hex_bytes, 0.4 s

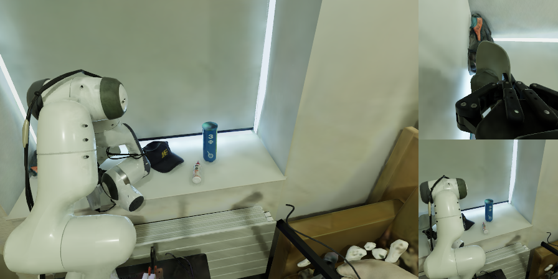R -533 716 871, -78 1 63, -1 -100 1, 4. Camera 835, 0 54 84, 100 0 0

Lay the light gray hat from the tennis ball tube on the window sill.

8067D87FC800800800FFF
